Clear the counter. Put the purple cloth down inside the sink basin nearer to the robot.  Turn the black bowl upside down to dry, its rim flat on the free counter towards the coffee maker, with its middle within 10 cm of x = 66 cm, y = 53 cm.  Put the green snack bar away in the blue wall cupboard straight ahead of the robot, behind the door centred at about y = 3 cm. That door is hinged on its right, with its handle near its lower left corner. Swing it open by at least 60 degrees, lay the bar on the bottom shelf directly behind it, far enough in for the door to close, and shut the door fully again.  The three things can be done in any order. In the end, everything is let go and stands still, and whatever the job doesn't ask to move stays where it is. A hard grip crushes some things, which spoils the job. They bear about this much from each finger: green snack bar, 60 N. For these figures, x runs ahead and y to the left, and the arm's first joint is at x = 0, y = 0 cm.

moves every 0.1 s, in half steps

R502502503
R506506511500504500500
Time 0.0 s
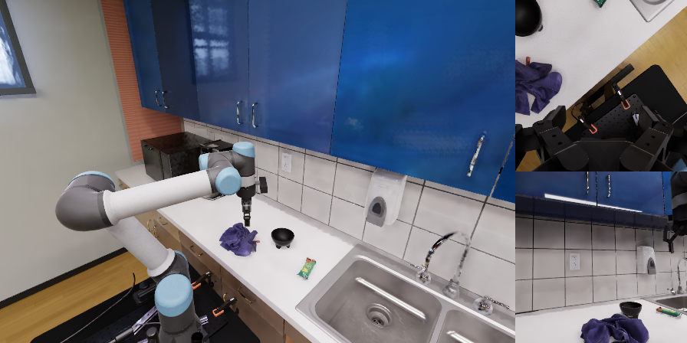C522 R491640461502600501505501400085

R512512526500510500500
R518522544500518500500
R525532564501524502500
R529544583501530502500
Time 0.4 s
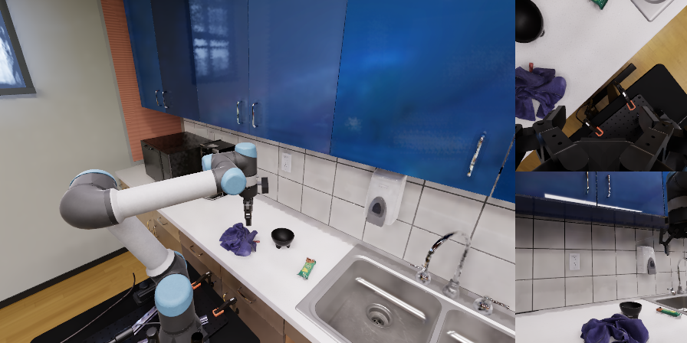C522 R493642465502600501499501400085

R531554602501536502500
R527566620501542502500
R521578636501546502500
R511590649501550502500
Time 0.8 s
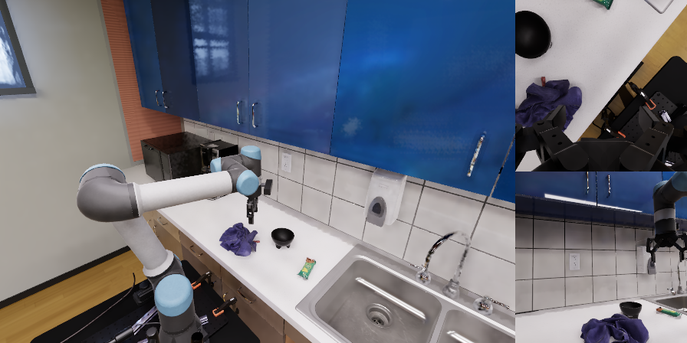C522 R497649479502600501482501402085

R501600659500552503500
R488610666500554503500
R475618671500554503500
R461624669500554503500
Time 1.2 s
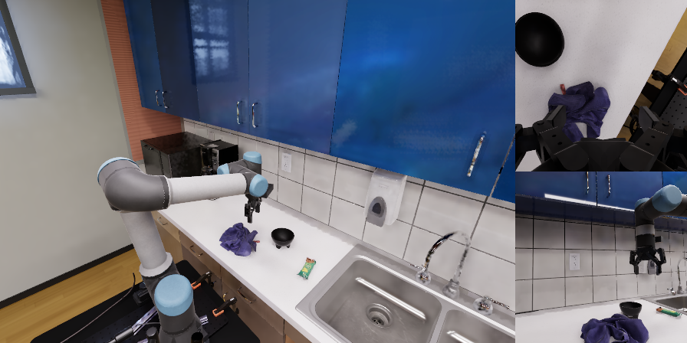C522 R496662498501600501461501408085

R448626665500554503500
R438628655500552503500
R430624644500550503500
R426618629500546500500
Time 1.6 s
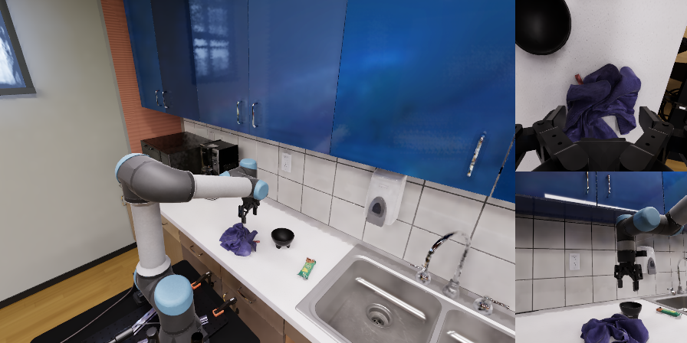C522 R490676517500600500442501419085

R426608612500540500500
R430596594500534500500
R440578574498526501500
R455558553498520501500
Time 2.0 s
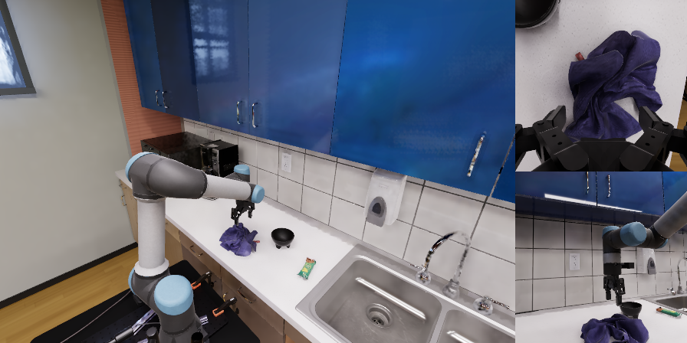C522 R482688529501600500430501429085

R469538533498512501500
R481524519500508500500
R490514510
R495508504
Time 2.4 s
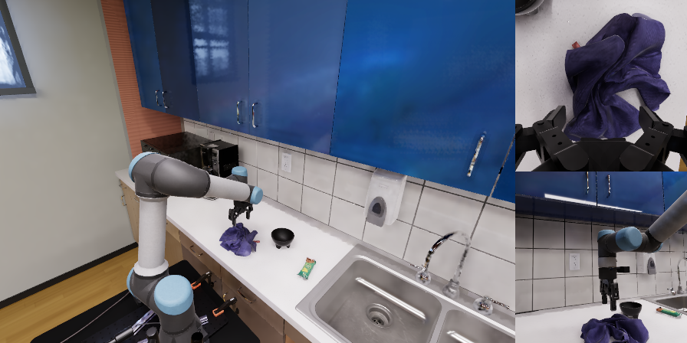C522 R479691532501600500427501432085

R496506501
R496506498
R496506498
R496504498
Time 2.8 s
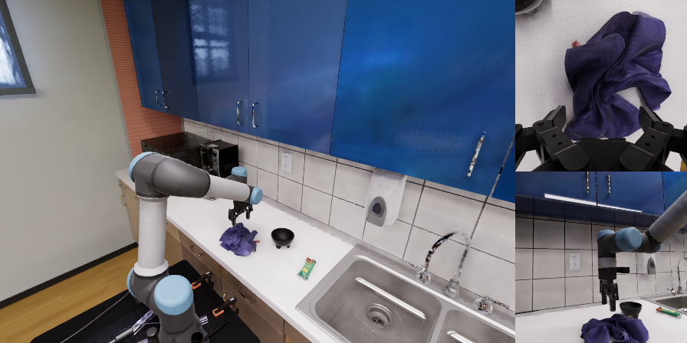C522 R479692533501600501427501432085

hold
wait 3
R504510502
R506522508
R507524510
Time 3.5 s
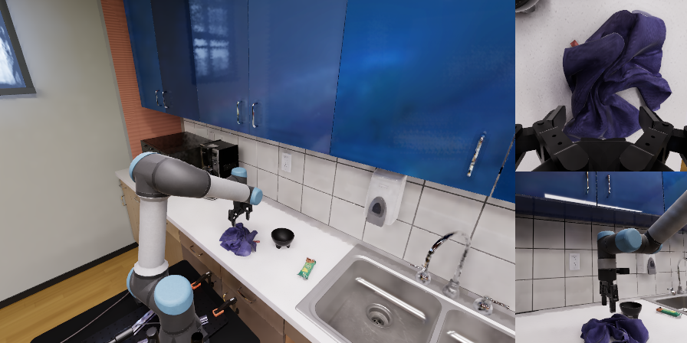C522 R479693533500600500427500432085

R508530511
R510534513
R508530511
R508532511500502500500
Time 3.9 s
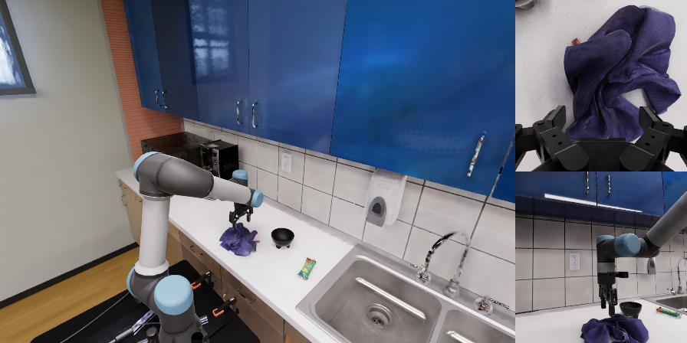C522 R480697534500600500427500432085

R508532511
R507530510
R507532510
R506530508
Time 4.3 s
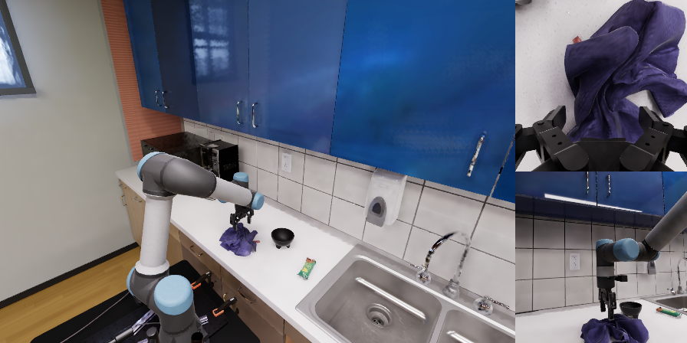C522 R481701535500600500426500432085

R505530506
R504526505
R502524503
R501522502
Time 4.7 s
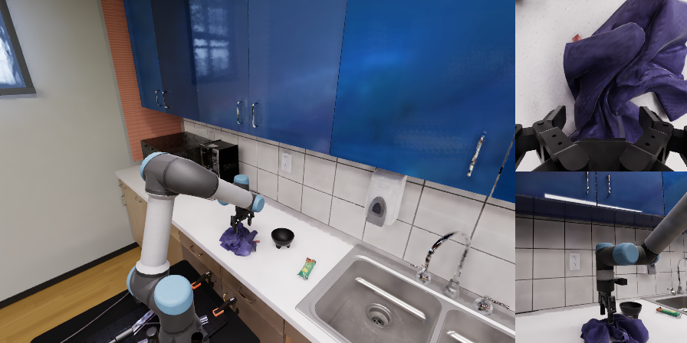C522 R481704536500600500426500432085

R501520502
R501518502
R501516502
R501516502
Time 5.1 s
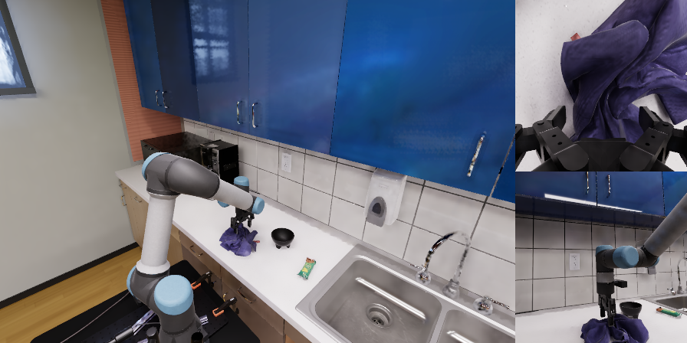C522 R481706536500600500426500433085

R501512502
R501512502
R501510502
R501510502
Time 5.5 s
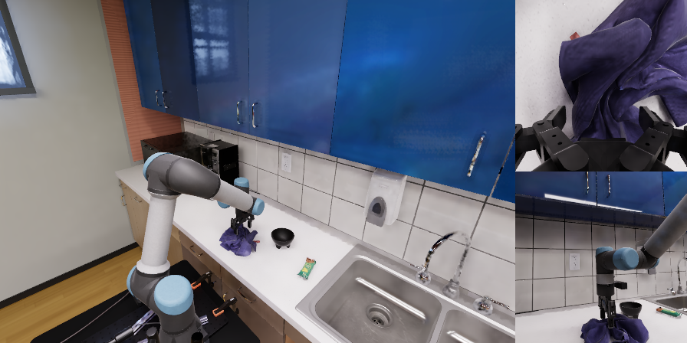C522 R481708536500600500426500433085

R501510502
R501508502
R500508500
R500508500
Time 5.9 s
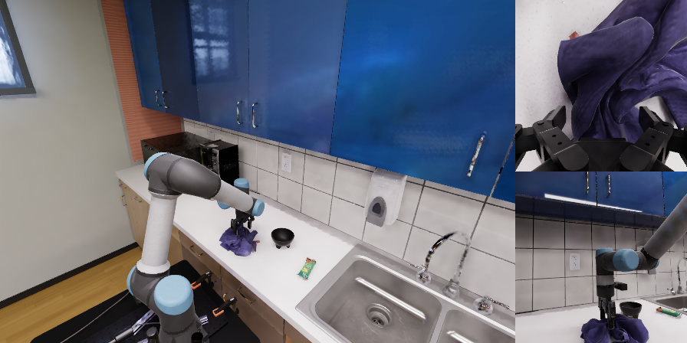C522 R481709536500600500426500433085

R500508500
R500508500
R501508502
R501508502
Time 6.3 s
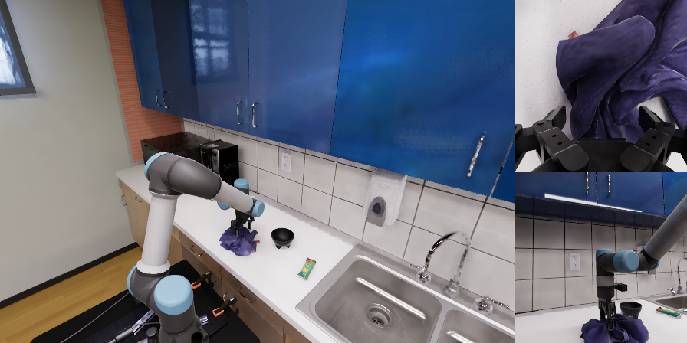C522 R481710536500600500426500433085

R501510502
R500508500
R500506500
R500504500
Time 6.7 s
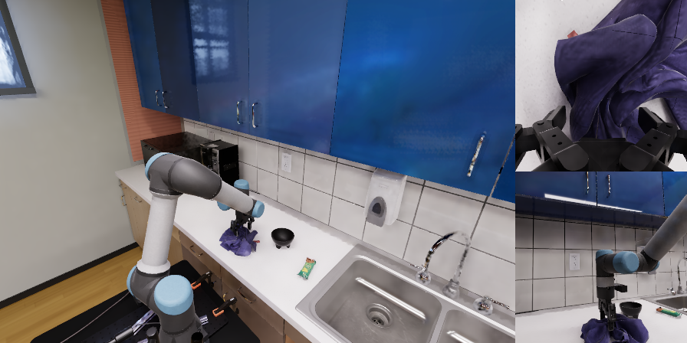C522 R481711536500600500426500433085

hold
hold
hold
hold
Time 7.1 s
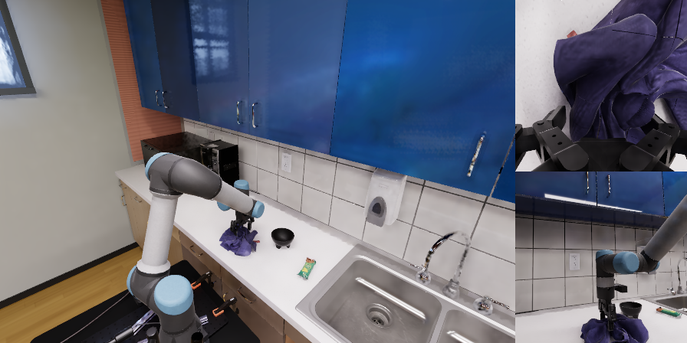C522 R481711536500600500426500433085

hold
hold
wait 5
R501500502500502500460
R501500502500502500460
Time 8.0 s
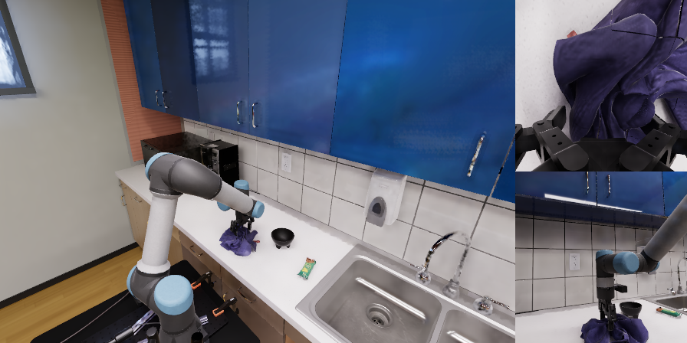C522 R481711536500600500426500433085

R500500500500502500460
hold
R500500500500500500460
R499500498500500500460
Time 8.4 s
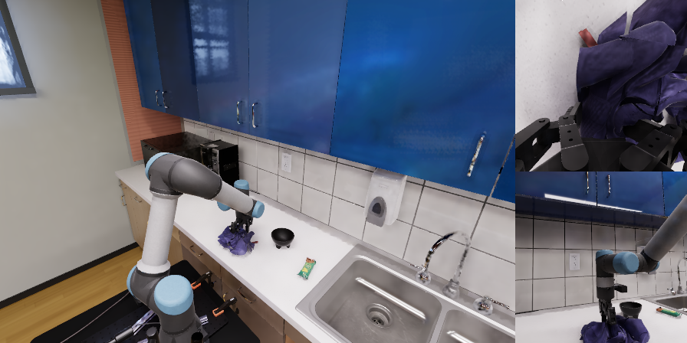C522 R481711536501600500426501433046

R499502498498500501460
R499502498498500501460
R499502498498498501460
R499500498500498500460
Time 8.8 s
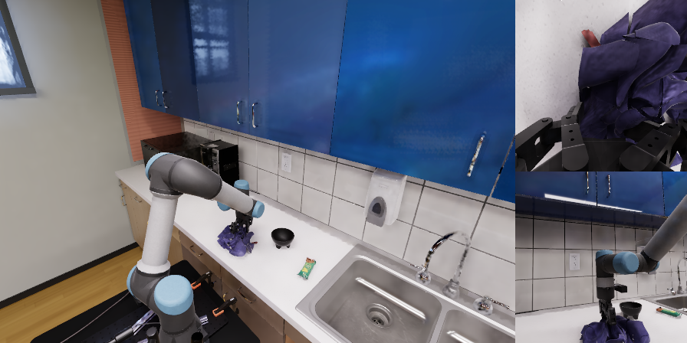C522 R481711536500600500426500433043

R500500500500498500460
hold
hold
hold
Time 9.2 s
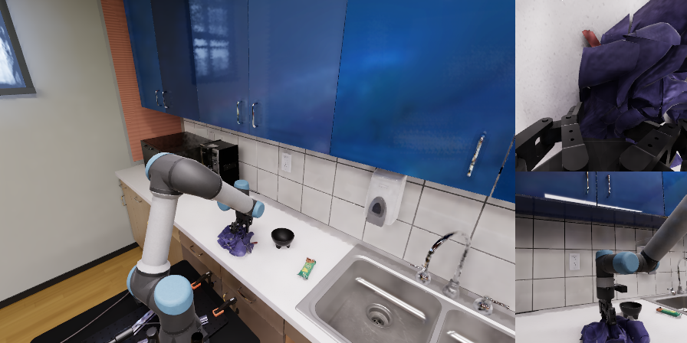C522 R481711536500600500426500433043

hold
hold
hold
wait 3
R503482500
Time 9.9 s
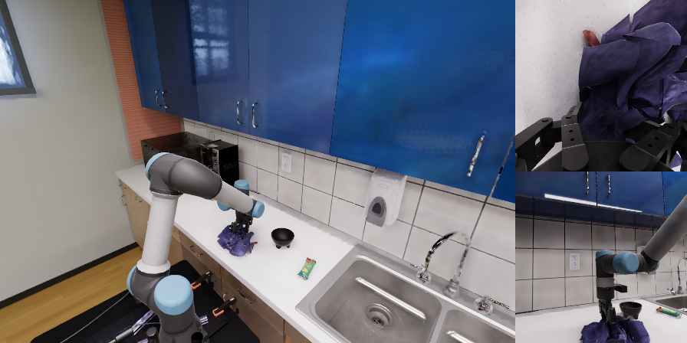C522 R481711536500600500426500433043

R509436506
R515372506
R518304504
R515258496
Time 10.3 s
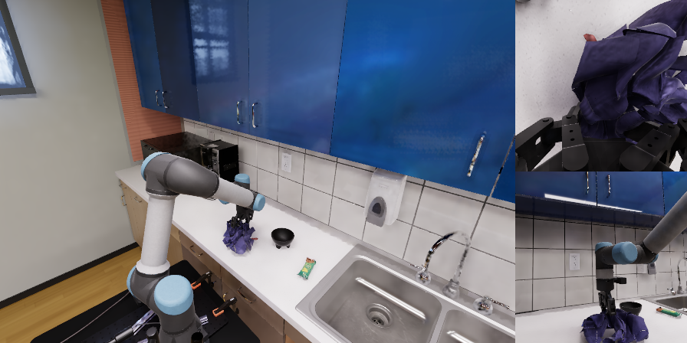C522 R482699536500600499426499432042

R511296494
R505302486
R501340484
R500384487
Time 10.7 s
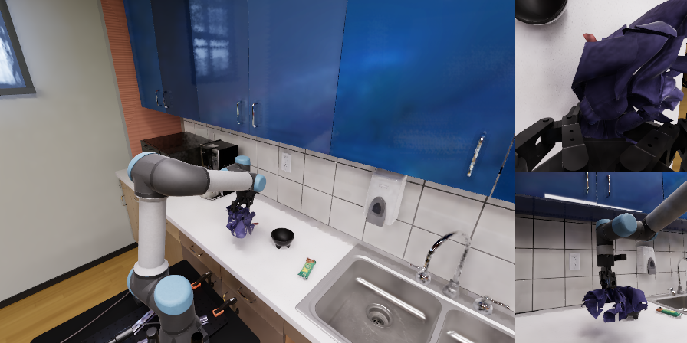C522 R483676535500600499426499432042

R501422492
R504452495
R504472499
R506482501
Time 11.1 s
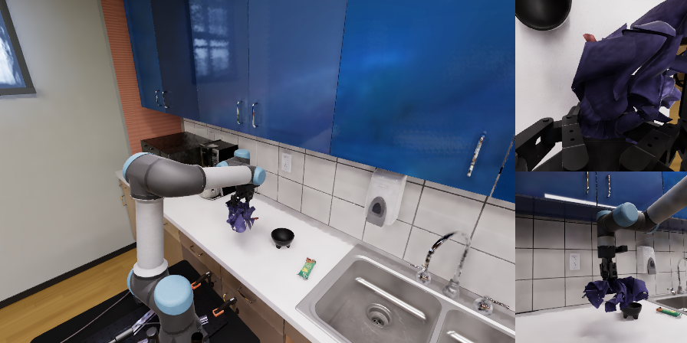C522 R483669534500600499426500432042

R504492502
hold
R501506502
R500508500
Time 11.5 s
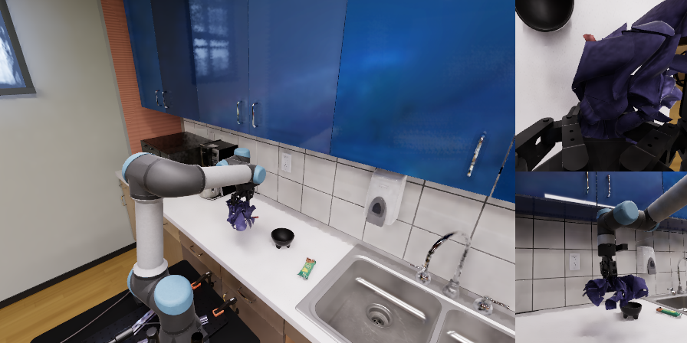C522 R483668534501600500426501433042

R498508501
R498508501
R497508500
R497508500
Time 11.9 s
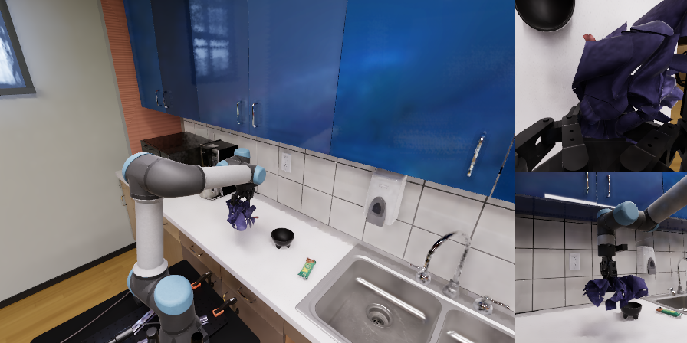C522 R483668534501600501426501433041

R499506498
R499504498
hold
hold
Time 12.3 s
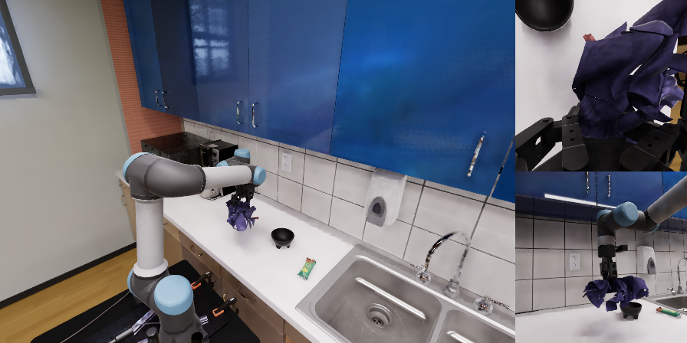C522 R483669534500600500426500433041

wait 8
R503498500
R517498500
R539500496500494500490
R567500493500490500490
R598502487500486500490
R627504480500482500490
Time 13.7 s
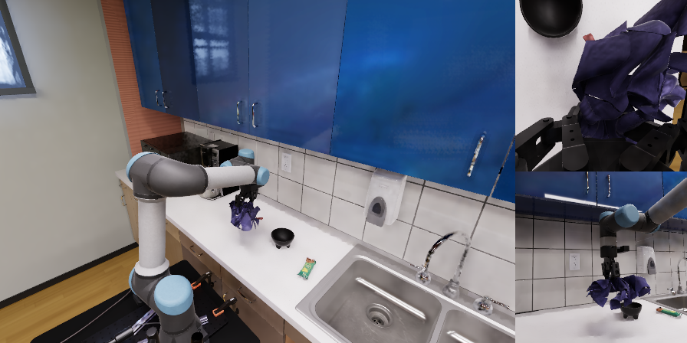C522 R490669533500600500429500430041

R655506470500478500490
R679508459500474500490
R700510447500470500490
R718512431500466500490
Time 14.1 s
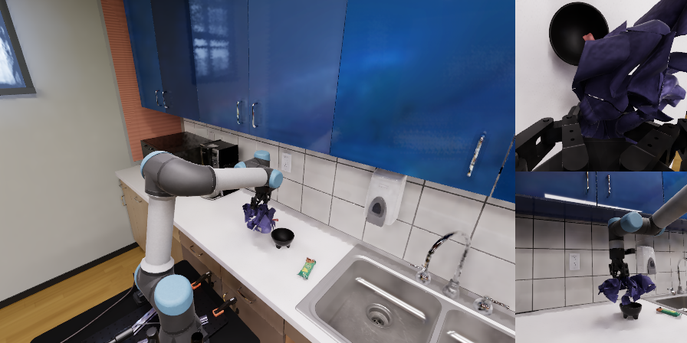C522 R510670529500600500437500423041

R732514413500464500490
R743514392500462500490
R689512412500472500490
R691514395500470500490
